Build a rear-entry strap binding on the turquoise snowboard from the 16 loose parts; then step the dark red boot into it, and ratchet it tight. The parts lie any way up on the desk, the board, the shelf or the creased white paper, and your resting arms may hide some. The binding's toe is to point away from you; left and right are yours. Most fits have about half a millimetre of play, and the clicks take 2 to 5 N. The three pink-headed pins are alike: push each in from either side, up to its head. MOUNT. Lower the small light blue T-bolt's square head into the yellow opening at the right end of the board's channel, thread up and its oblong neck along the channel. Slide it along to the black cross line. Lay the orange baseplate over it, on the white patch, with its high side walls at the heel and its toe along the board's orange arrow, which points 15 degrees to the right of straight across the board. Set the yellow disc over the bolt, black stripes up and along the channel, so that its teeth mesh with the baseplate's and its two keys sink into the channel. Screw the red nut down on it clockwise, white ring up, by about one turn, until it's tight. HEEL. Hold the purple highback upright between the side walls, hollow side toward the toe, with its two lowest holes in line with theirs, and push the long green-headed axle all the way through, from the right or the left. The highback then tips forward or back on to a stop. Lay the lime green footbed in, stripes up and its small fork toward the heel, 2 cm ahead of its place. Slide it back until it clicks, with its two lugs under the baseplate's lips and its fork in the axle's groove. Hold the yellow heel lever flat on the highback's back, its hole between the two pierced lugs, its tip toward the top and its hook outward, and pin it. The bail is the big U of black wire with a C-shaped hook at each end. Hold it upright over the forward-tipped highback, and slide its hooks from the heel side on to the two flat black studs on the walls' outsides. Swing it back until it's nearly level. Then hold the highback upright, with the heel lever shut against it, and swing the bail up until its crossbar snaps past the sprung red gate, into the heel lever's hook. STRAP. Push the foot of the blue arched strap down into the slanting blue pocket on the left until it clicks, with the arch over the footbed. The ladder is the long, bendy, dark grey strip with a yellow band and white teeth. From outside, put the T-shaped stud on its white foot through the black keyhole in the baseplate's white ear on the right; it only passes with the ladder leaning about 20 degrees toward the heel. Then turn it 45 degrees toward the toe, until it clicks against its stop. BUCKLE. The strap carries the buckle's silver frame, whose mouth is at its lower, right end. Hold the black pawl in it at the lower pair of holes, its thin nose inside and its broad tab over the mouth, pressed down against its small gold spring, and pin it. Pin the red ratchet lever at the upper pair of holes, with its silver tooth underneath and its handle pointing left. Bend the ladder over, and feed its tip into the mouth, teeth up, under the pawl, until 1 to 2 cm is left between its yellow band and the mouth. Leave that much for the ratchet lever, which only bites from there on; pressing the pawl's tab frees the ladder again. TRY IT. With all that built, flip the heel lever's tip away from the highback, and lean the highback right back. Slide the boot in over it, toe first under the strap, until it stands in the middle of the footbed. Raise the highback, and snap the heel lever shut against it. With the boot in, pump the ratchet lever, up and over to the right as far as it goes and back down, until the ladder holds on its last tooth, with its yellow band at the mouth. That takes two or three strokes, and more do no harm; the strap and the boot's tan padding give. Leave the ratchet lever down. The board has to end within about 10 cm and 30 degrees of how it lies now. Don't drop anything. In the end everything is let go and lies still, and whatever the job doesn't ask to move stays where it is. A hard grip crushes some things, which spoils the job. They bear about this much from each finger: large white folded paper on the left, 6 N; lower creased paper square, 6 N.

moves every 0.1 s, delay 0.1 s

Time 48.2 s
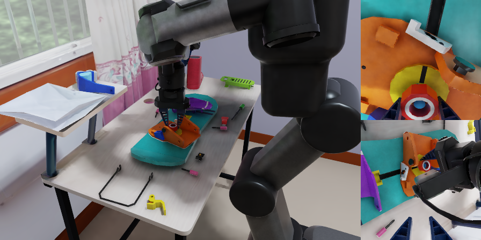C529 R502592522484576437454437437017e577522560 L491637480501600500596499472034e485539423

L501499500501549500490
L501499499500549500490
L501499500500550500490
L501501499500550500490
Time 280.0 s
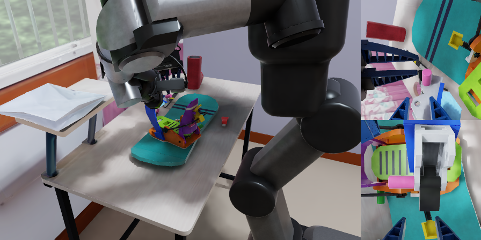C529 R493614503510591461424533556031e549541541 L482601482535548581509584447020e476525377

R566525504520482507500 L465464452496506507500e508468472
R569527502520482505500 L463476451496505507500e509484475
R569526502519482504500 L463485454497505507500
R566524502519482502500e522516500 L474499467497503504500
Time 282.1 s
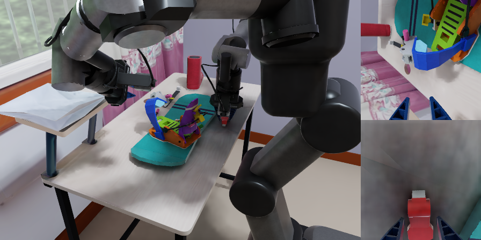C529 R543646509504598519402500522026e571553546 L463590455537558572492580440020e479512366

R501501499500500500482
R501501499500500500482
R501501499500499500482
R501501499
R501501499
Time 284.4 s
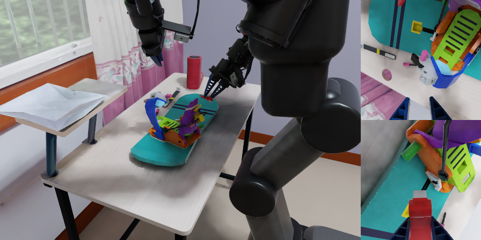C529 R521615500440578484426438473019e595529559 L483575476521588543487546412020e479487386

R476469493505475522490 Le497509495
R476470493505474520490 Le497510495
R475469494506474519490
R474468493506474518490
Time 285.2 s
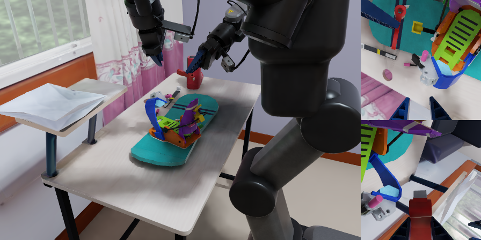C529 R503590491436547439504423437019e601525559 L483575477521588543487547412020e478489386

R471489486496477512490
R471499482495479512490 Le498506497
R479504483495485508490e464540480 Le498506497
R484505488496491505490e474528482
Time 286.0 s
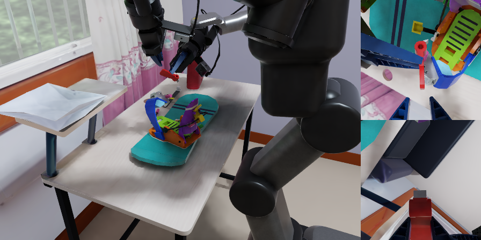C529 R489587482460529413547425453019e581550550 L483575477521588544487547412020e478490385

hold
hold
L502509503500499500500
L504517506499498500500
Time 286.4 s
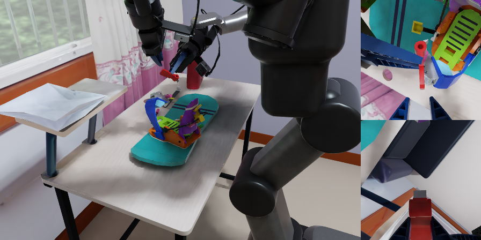C529 R489587482460529413547425453019e580550550 L483575477521588543487547412020e478491385

L509524507
L509526509499500500500
L507520506
L504512503e496512505
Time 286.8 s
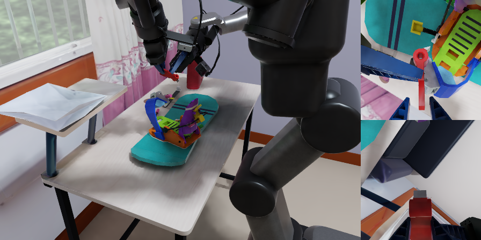C529 R489587482460529413547425453019e580550550 L485584480519588544489546412020e476493390

L502506502499500500481e497510501
L503502502500500499481
L502500501500500500494
hold
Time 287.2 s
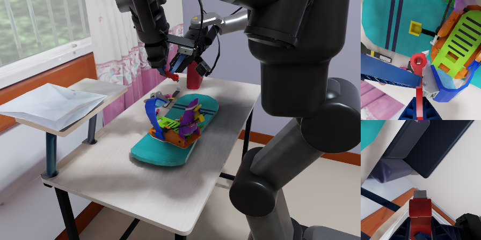C529 R489587482460529413547425453019e580550550 L485586481519588543490545412005e476496391

hold
hold
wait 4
R500500500500500500514
R500500500500500500514
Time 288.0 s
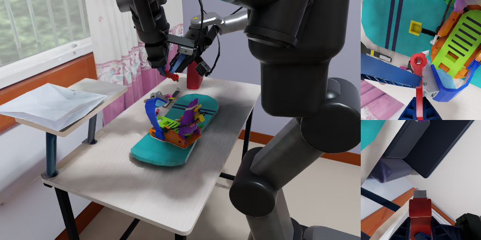C529 R489587482460529413547425453019e580550550 L485586481519588543490545411005e476496391

R500500500500500500510
L497500500
L497500500
L498500500
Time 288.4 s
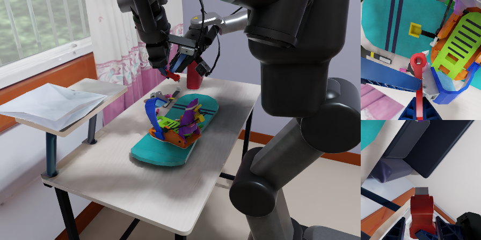C529 R489587482460529413547425453031e580550550 L486586481519588543489545411005e476496391

hold
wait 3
R502499504 L492505506505498503496
R504497509 L485509512509496507496
R508495518 L475518519515494513496
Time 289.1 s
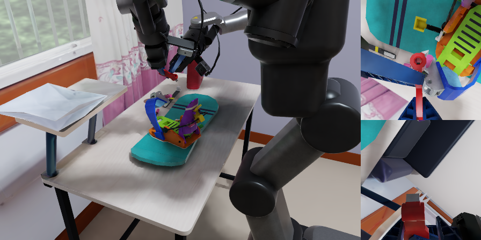C529 R489587483460530414547426452032e581549551 L484587484516586548490550414006e475497391

R514491521498500498500 L462526525520491518496e493544489
R509501527499504490493 L471525521518494516496e492564481
R503514532501508482494 L478518525519494513496e496573479
R496528534501515472500 L486510519515495509496e499553485
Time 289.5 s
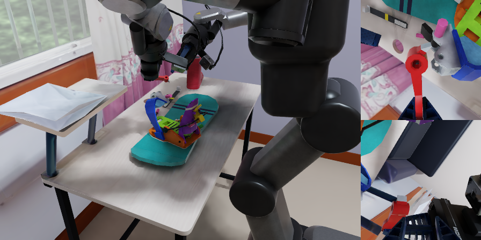C529 R492585491460531414541422453029e584546553 L474593489498579562488561422006e474504390

R491537534500520464500e493490504 L493505510509496504496e501530491
R490542534500522463500e489492502 L502501503
R487540534500524465500 L502498503
R488541534501527467500 L502498503
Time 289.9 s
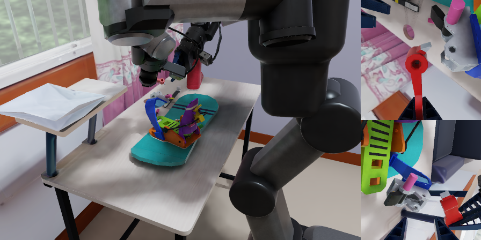C529 R489601507457553427477415452027e581540555 L470596494489570571487570429006e474517386

R487541535501529468500 L502498502
R489541534501530470500 L501498502
R487541533501532472500 L501499502
R489539530501532475500e477504492
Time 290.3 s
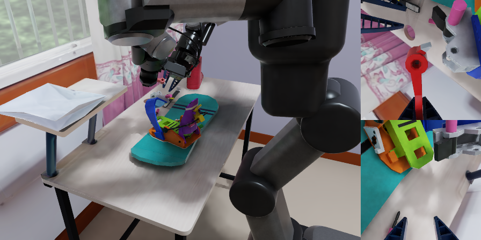C529 R484619522458573446423440478027e573537555 L470596494490570571486570430006e474517386

R489537530501532477500e476506489
R491527521501523485500
R494518514502515491500
R498509507501507495500
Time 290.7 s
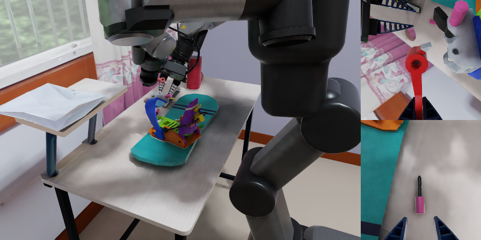C529 R480632532462584462407464513027e564538552 L470596494490569571486570430006e474517386

R500503502
hold
hold
hold
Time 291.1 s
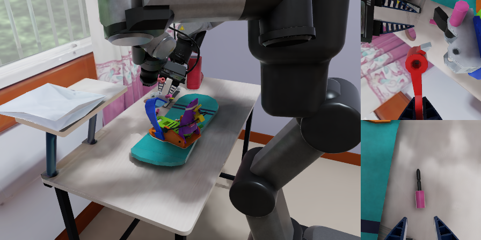C529 R480633534463586464407467516027e562539550 L470596494490569571486570430006e474517386

R496510497499500500500
R492519494498499500500
R490525490497500500500
R489527490497500500500
R492521492
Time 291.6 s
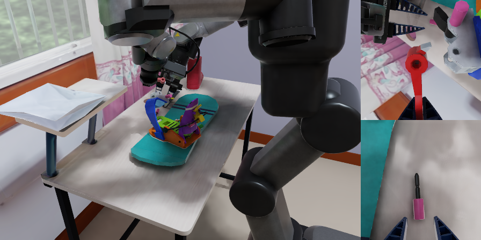C529 R477639532463585462407466516027e558544546 L470596494490569571486570430006e474517386

R495513495
R498505498500501500473
R499501499500501500473
R500500500500500500488
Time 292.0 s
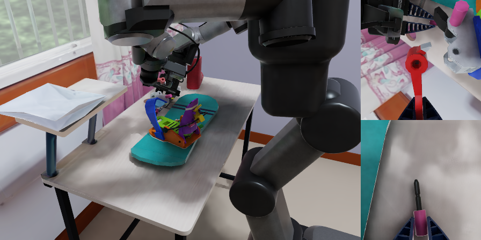C529 R474645529463584461407467516012e553549539 L470596494490569571486570430006e474517386

R501501502500500500490
R501501501500500500490
R501500500500500500490
hold
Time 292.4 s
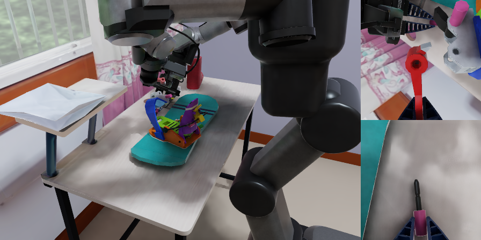C529 R474645529463584461407467516011e553549539 L470596494490569571486570430006e474517386

hold
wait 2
R500493501
R500485501
R499481500
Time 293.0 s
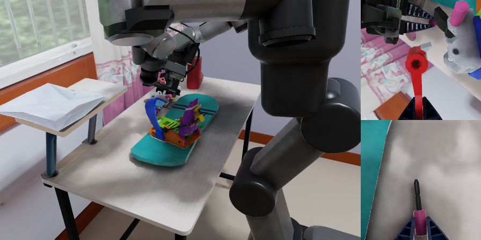C529 R475644529463584461407467517011e554548541 L470596494490569571486570430006e474517386

R498480499
R499488499
R499496500
hold
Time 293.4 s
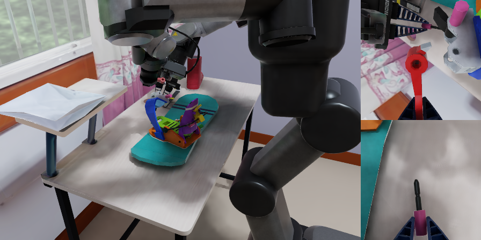C529 R474638529463584461407467516011e556544545 L470596494490569571486570430006e474517386

hold
R506499497497506498490 L492507505500496505496
R512498494494512495490 L485514511501492510496
R526498489489522491490 L481524515502488513496
R535496485485531488490 L475530516502485515496
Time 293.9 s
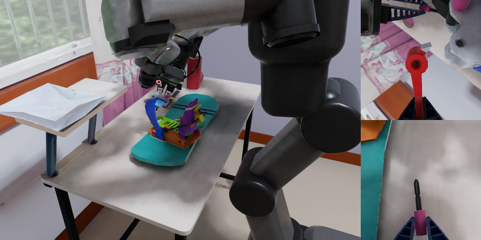C529 R477637528461583460409473533011e560542548 L465600498476567571484569429006e475526388

R545497482482535486490 L485526505501490509496
R546496481481537485490 L494518494500496504496
R543493480480536485490 L494510490
R536488481481533487490e522479511 L498507492e505511491
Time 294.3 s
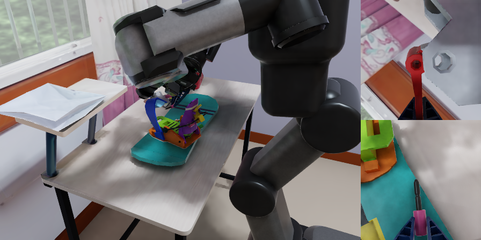C529 R493635520455580460440506580011e573534556 L459608499459561568484568429006e478540392

R521491488488520492490e514488506 L499504495e505510492
R512486488488519492490 L499502497
R508485490489517493490
R507476487486522492490
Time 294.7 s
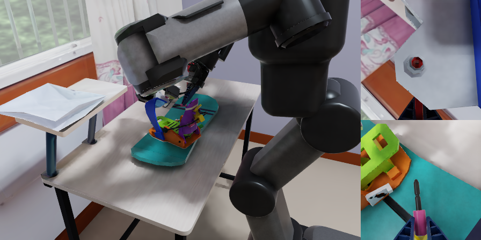C529 R501630515452578460474531592011e577526559 L458610498459561568484568429006e480543390

R507466482479533487490
R506455478475538484490
R503450479475539484490e563521504 Le504507497
R503452480477539484490e612596484 Le504508497
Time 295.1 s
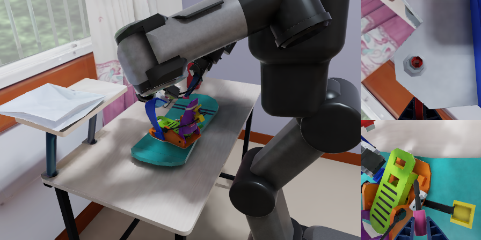C529 R504618508448574457517558580011e574513560 L458610498459561568484568429006e480543390

R506457478471545480490e636670442
R509458477465551476490e634734376 L502500501
R511468480467547476490e626752351 L501500501
R514480482469541477490e614764328
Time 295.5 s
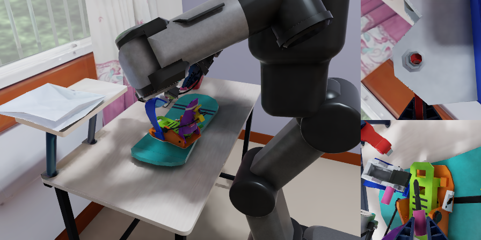C529 R501608504441570460545570556011e578510560 L458610497459561568484568429006e480545389

R515489486476530481490e606762326
R516494490483519486490e596756325 Le503506498
R516497493488512489490e586745324 Le503506498
R515499496491507492490e573732324
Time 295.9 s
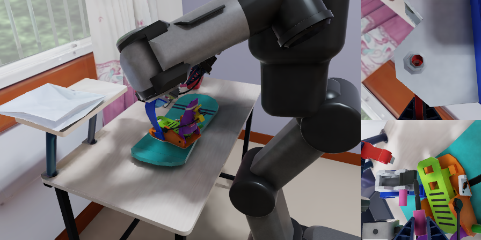C529 R501604501439570462563571531011e588517561 L458610498459561568484568429006e481546389

R514498499493504494490e560713326
R514497505494504496490e549689330
R515497513494506497490e537657341
R518499520494508497490e524615362
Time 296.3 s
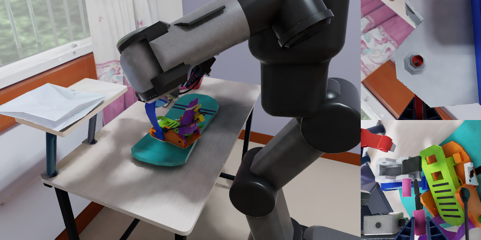C529 R500604495442572461565569530011e600550547 L458610498459561568484568429006e481546389

R520503520493508496490e513569397
R516505513494507497490e506530443
R504501504497504499491
hold
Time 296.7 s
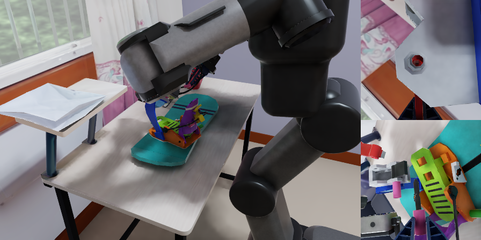C529 R505604500442571461569569522011e605575517 L458610498459561568484568429006e481546389

hold
R499498500
R499498500
hold
hold
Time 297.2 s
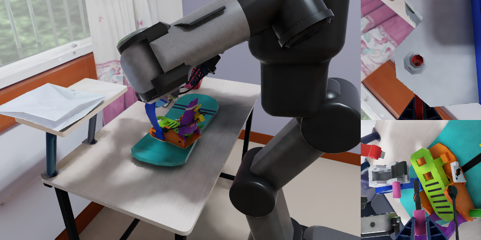C529 R505604500442571461570568522011e605575517 L458610498459561568484568429006e481546389

hold
L502499499500500500508
L503498498
L503498498
L502497497
L502497497
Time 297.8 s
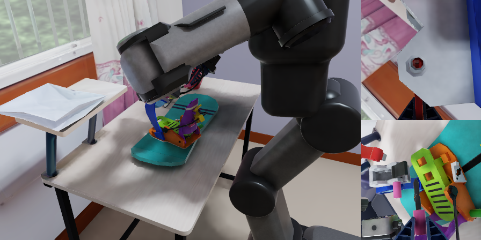C529 R505604500442571461570569521011e605575517 L459609497459562568484568428006e482547388

L503497498e505507493
L502497497501500501500e506509493
L504498498501501499500
L504498498500503498500
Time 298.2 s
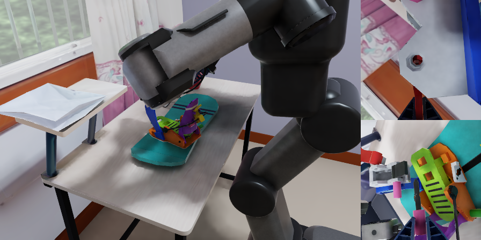C529 R505604500442571461570569521011e605575517 L460608496459561568484568429006e483548386

L503497497499504497500
L503498497499503498500
L503498498500503498500e500498494
L505499498499504497500e500498494
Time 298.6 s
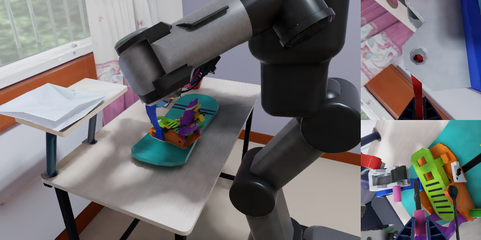C529 R505604500442571461570569521011e605575517 L461608495464563569483568429006e481545385

L505498497499503496500
L504497498500503497500
L504497498500503497500
L505498497499503497500
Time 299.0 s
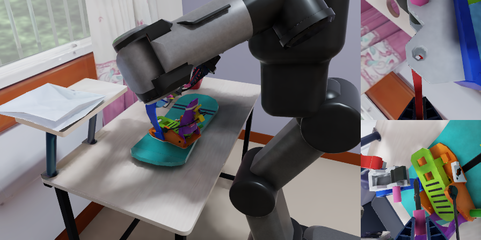C529 R505604500442571461570569521010e605575517 L463607494471565570484568429006e481543383

L505498497499503497500
L504499499
L504499499500502499500
L505499498
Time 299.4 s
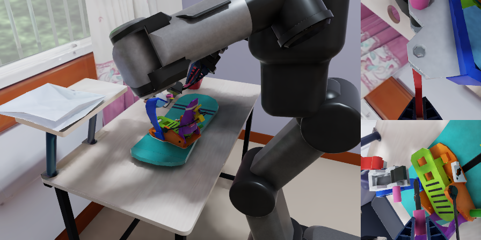C529 R505604500442571461570569521010e605575517 L464606493475567570484568429006e479540382

L504499498
L503500499
L502501499
hold
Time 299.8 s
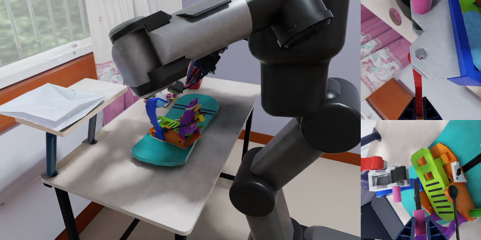C529 R505604500442571461570569521010e605575517 L465606493476567570483569429006e479540381

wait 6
R495499493
R490497485
R480493469
R473490459499500500491
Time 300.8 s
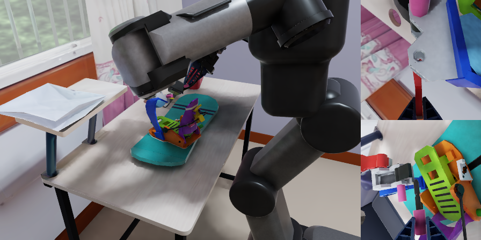C529 R502603496442572461570568521010e601576516 L465606493476567570483568429006e479540381

R472491462
R474495473e472501501
R483500488e483498508
R490503499
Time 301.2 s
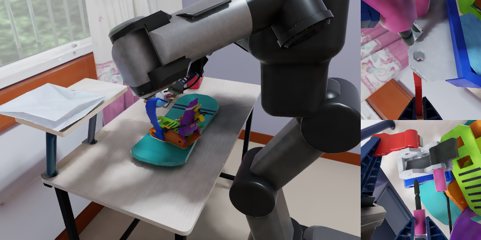C529 R491600484441571460570569519010e590579513 L465606493476567570483568429006e479540381

R496504503
R499502501
hold
hold
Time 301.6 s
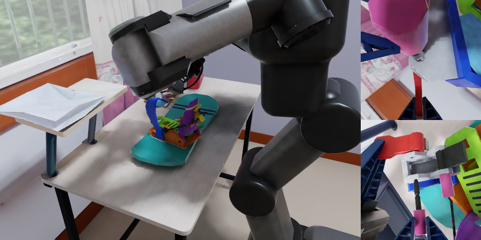C529 R489601484442571460570569520010e588578515 L465606493476567570483568429006e479540381

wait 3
L499500502500501499490
L498500503
L497497508
L498495512
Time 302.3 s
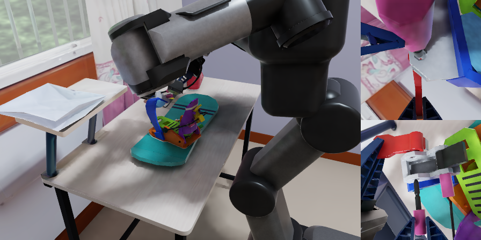C529 R489601484442571461570569520010e588578515 L465606493477567570483569429006e479539382

L504487512500498502496
L508481508501496503496
L512480502502496503496
L510486493501495503496
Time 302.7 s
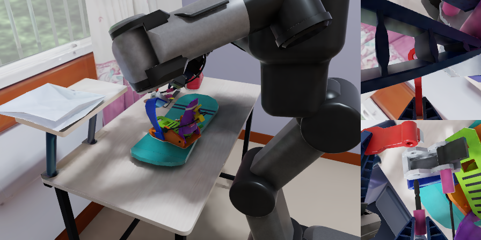C529 R489601484442571461570569520010e588578515 L467601497472566569484568429006e479540385

L506494493501497502496
L501499495
L498501496
hold
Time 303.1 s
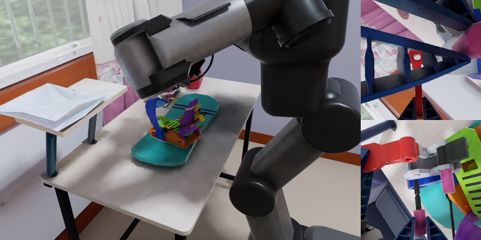C529 R489601484442571461570569520010e588578515 L469600494468565569485568429006e480541383

hold
L499498501
L499498501
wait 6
L502501497500500501496
L504501495500500502496
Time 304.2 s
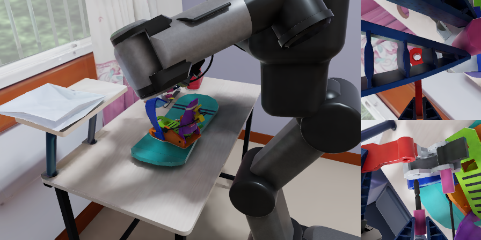C529 R489601484442571461570569520010e588578515 L469599494468565569485569429006e480542383

L503502495
L502502498
L500502499
L501502499
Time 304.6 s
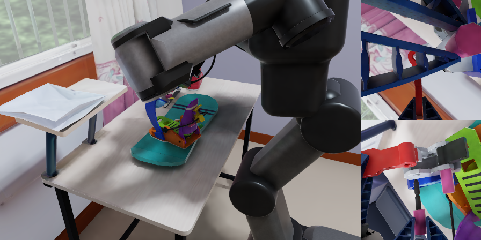C529 R489601484442571461570569520010e588578515 L469599493467564569484569429006e480542382

L501502499
L501502499
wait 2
L500502499
L500503498
L499503496
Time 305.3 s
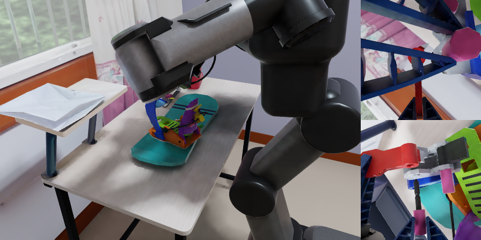C529 R489601484442571460570569520010e588578515 L470600492467564569484569429006e480542382

L498504496
L499504496
L499503497
L499503497
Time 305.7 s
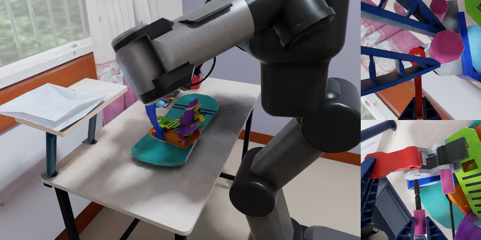C529 R489601484442571460570569520010e588578515 L470601491467564569484569429006e481543380

L499503497e505507496
L499504495e505508495
L499502497
L499502498
